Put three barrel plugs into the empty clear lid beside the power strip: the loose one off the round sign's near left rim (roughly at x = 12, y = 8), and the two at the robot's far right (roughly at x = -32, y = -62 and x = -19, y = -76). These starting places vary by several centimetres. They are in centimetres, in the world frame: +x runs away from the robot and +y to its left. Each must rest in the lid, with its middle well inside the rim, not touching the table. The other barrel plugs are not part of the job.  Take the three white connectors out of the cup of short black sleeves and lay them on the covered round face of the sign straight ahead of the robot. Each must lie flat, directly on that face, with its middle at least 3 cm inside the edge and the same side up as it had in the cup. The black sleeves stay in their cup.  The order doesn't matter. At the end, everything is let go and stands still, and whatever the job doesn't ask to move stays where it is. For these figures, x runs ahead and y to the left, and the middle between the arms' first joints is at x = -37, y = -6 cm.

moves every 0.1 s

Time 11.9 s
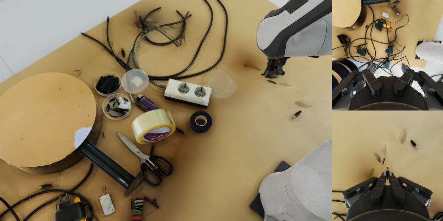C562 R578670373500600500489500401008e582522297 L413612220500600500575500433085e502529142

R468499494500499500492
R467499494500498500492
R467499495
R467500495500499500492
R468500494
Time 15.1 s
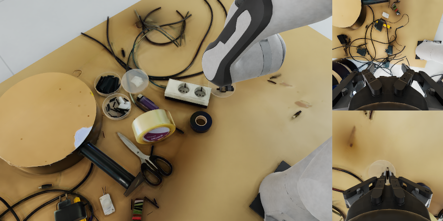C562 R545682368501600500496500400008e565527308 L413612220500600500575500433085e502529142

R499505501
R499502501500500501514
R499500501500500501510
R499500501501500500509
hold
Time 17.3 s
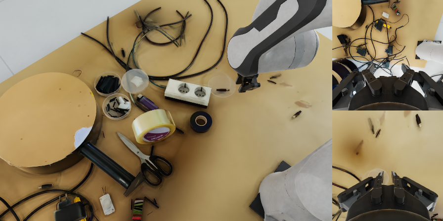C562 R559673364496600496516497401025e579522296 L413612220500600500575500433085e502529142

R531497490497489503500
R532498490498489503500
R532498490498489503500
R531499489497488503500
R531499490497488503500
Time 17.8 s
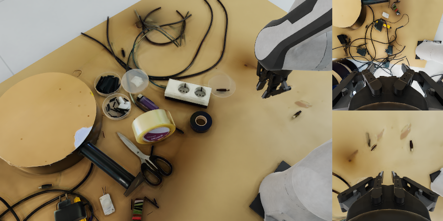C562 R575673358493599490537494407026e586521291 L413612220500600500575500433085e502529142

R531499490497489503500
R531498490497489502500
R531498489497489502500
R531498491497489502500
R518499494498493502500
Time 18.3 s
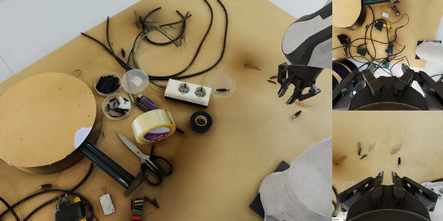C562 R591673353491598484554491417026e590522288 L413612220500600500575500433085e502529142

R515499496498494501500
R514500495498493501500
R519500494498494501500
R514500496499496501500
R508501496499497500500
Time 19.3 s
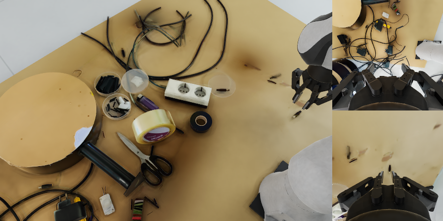C562 R601674348493598479565489425026e591522290 L413612220500600500575500433085e502529142

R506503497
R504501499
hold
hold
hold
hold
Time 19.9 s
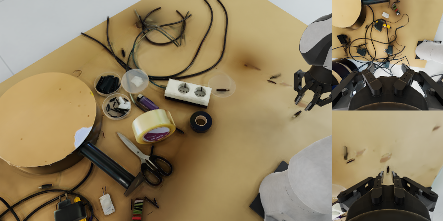C562 R603675348493597478566489426026e590522291 L413612220500600500575500433085e502529142

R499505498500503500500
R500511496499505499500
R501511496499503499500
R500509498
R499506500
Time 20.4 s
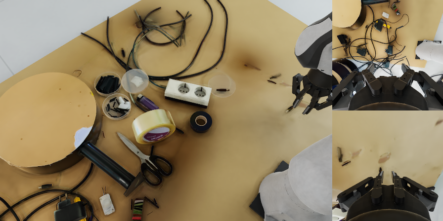C562 R603679347492597478563488423026e589522296 L413612220500600500575500433085e502529142

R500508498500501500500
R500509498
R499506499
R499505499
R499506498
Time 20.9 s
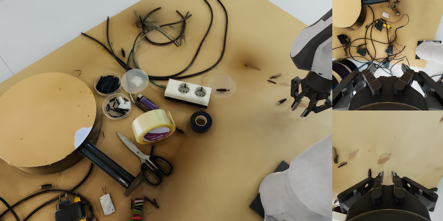C562 R602682346492597478562487422026e586523301 L413612220500600500575500433085e502529142

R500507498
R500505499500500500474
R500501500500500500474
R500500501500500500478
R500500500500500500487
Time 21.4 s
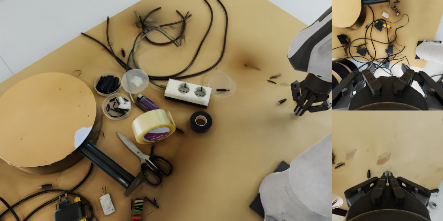C562 R602683345492597478562487422002e585524303 L413612220500600500575500433085e502529142

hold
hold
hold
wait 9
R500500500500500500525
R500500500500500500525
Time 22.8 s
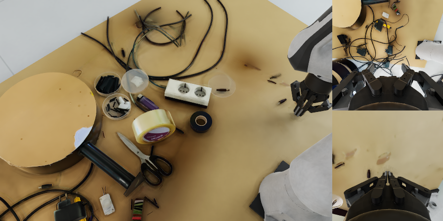C562 R602683345492597478562487422009e585524303 L413612220500600500575500433085e502529142

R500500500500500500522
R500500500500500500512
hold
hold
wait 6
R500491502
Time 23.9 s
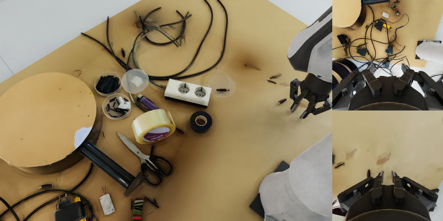C562 R602683345492597478562487422026e586524302 L413612220500600500575500433085e502529142

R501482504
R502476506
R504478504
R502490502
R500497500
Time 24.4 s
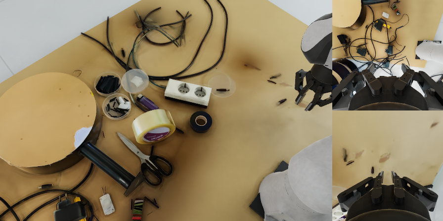C562 R603675347491597478562488422026e591522290 L413612220500600500575500433085e502529142

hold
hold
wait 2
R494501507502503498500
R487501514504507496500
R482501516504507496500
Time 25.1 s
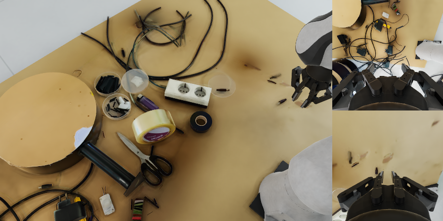C562 R600675351494598482556488418026e590522291 L413612220500600500575500433085e502529142

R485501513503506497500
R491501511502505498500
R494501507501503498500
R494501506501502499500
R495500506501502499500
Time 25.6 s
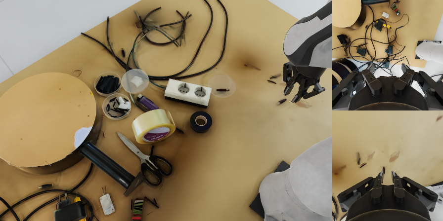C562 R596675356497599485550489414026e588522294 L413612220500600500575500433085e502529142

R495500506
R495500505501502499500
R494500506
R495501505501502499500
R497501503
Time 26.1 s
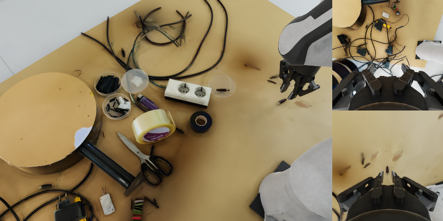C562 R593675358498599487548489413026e587522295 L413612220500600500575500433085e502529142

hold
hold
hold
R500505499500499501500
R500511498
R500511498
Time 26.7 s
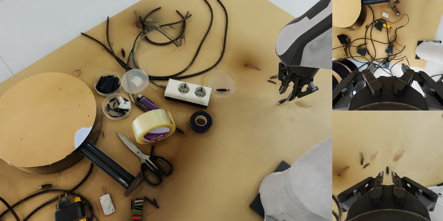C562 R593678358498599487548489413026e585523298 L413612220500600500575500433085e502529142

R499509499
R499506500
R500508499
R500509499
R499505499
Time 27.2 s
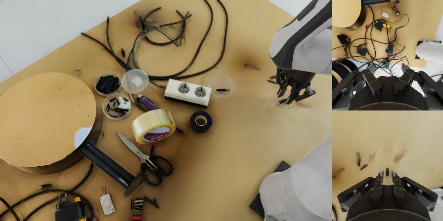C562 R593681357498599487548489413026e582524304 L413612220500600500575500433085e502529142

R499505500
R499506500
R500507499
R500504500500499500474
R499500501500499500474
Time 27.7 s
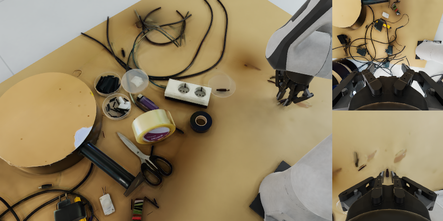C562 R593684357498599487549490413017e580525307 L413612220500600500575500433085e502529142

R499499501500500500478
R499499500500500500488
R500500499500500500491
R500500499500500500491
R500500500500500500491
R500499500
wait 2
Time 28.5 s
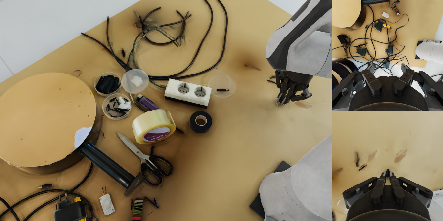C562 R593683357498599487549490413009e580524305 L413612220500600500575500433085e502529142

hold
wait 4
R498487502500499500491
R497474504500498500491
R488468506501495501491
R481474507501493501491
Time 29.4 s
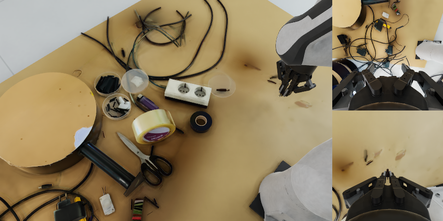C562 R590674360497599488554491416009e587522295 L413612220500600500575500433085e502529142

R472486508501492500491
R467491510501492500491
R466495510501493501491
R466498509501493502491
R466501510501492502491
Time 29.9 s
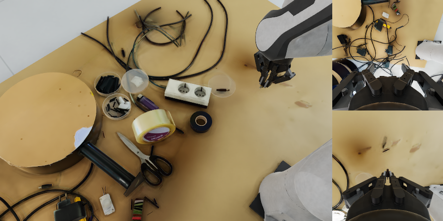C562 R573670365498599490566494425009e585522293 L413612220500600500575500433085e502529142

R467502511501492501491
R466501511501492501491
R466500511501492502491
R466501510501492502491
R468503510501493501491
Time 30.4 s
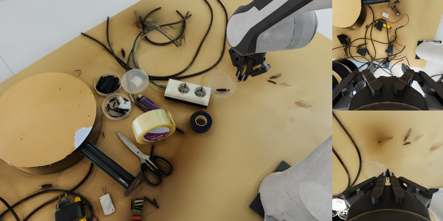C562 R556670371497600492577497437009e577523299 L413612220500600500575500433085e502529142

R479502506500496501491
R483503506500497501491
R484503506500496501491
R480504506500495501491
R484504504500497501491
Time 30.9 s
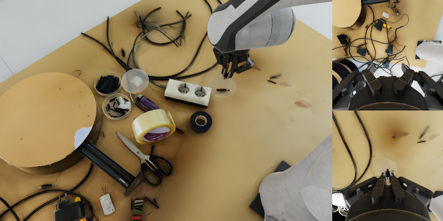C562 R547671374496600492582499443009e571524303 L413612220500600500575500433085e502529142

R491505503500498501491
R493506502
R493508502
R493507503501499500491
R494506502
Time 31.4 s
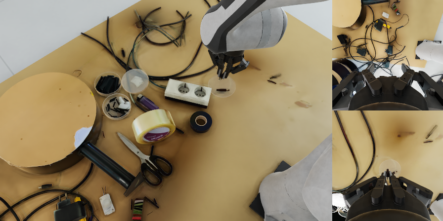C562 R544674375496600493584499445009e567525305 L413612220500600500575500433085e502529142

R494506501500499501491
R494507501500498501491
R496504502
R498502501
hold
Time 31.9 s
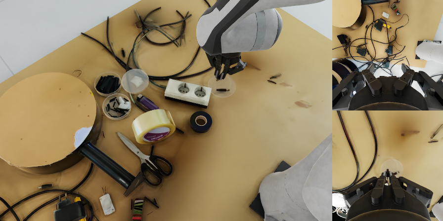C562 R542675376495600493585500447009e565526307 L413612220500600500575500433085e502529142

hold
hold
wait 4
R500506500
R500511500
R500509500
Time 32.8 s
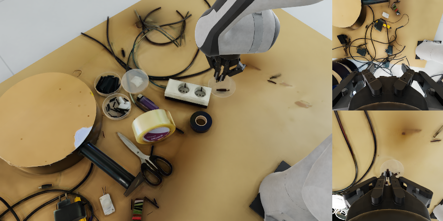C562 R542678376495600493585500447009e563527309 L413612220500600500575500433085e502529142

R499507500
R499504500
R500507500
R500507501
R500507501
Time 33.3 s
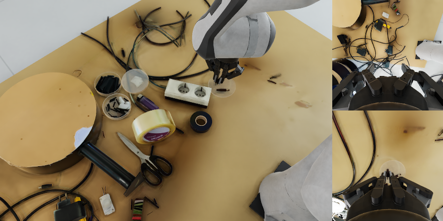C562 R542681375495600493585500447009e561529311 L413612220500600500575500433085e502529142

R500507501
R500505500
R499502501500500500514
R499500500500500500510
R500500500500500500510
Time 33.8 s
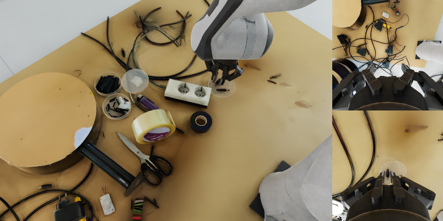C562 R542683376495600493585500447019e560529312 L413612220500600500575500433085e502529142

hold
hold
hold
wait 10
R499487501500498500500
R499474501500496500500
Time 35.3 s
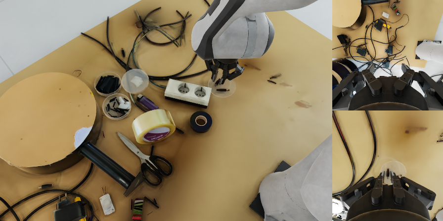C562 R542680376495600493586501449019e561529311 L413612220500600500575500433085e502529142

R492468497500489499500
R487474493500483499500
R478486491501481499509
R475491491501481499509
R473494490501481499506
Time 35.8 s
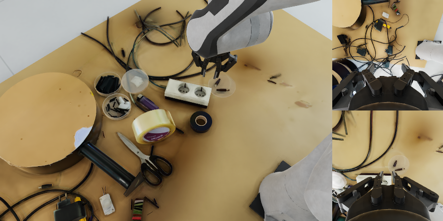C562 R531670372498600493598500479028e567525303 L413612220500600500575500433085e502529142

R472496490501482499500
R472499490501482500500
R473501490500481500500
R472501491500481500500
R471501492501482499500
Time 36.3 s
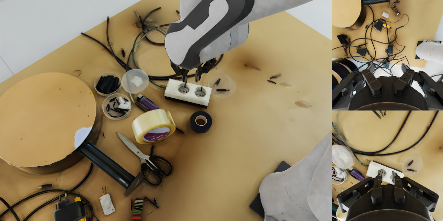C562 R516669367500600495599501515028e563525302 L413612220500600500575500433085e502529142

R471501491501482500500
R472502490501481500500
R472501491501481500500
R471501491501482500500
R471501490501482500500
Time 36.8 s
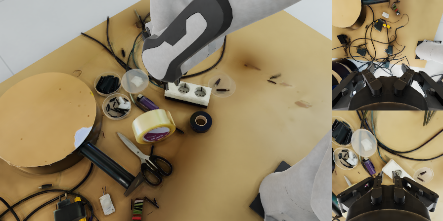C562 R501669362501600497587500549028e557526301 L413612220500600500575500433085e502529142

R472502491500481500500
R472501491500481500500
R471501491500482500500
R471501490501482500500
R471501490501481500500
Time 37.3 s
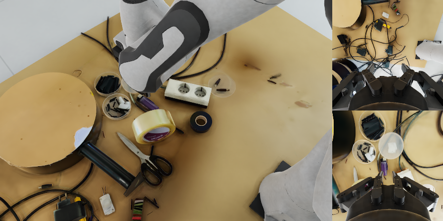C562 R485669357501600499564500577028e552528302 L413612220500600500575500433085e502529142

R472502491501481500500
R472503492500482500500
R484503496500490500500
R486504496500492500500
R486504496500489500500
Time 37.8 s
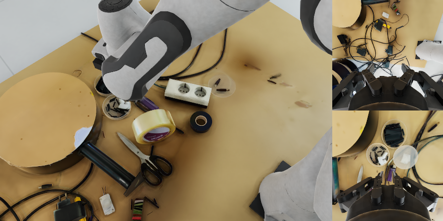C562 R475670353501600500542500591028e547531303 L413612220500600500575500433085e502529142

R482504494500489501500
R487504497500493500500
R493505499500496500500
R495507499500497500500
R495509499500497500500
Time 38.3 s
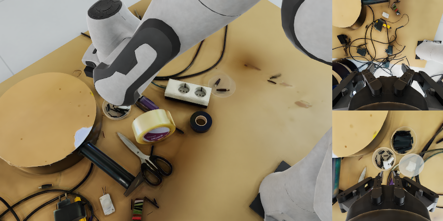C562 R470672352500600500532500595028e544533304 L413612220500600500575500433085e502529142

R495508500500497500500
R494507500500497500500
R494507499500497500500
R496506499500497500500
R498504501
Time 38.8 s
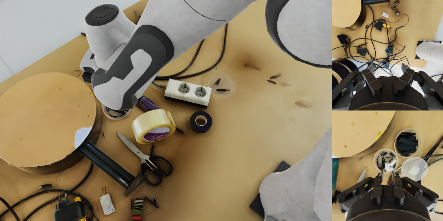C562 R468675351500600499527500596028e541534305 L413612220500600500575500433085e502529142

R498501502
R499501501
hold
hold
hold
hold
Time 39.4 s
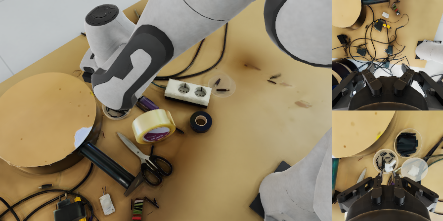C562 R468675351500600499526500596028e541535306 L413612220500600500575500433085e502529142

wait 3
R498502500
R496505500
R495505501
R495505501
R496504500501501500500
R497504500
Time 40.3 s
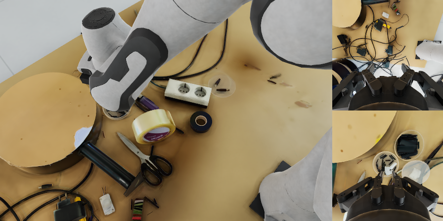C562 R466678351500600500527500596028e539536307 L413612220500600500575500433085e502529142

R496505500
R496505501
R497504501
R498505500
R499506501
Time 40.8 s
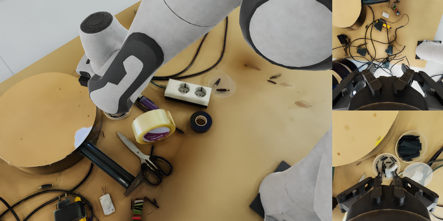C562 R464680351500600500527500596028e537538308 L413612220500600500575500433085e502529142

R499505501
R499503501
R500502501
R500502500
R500503500
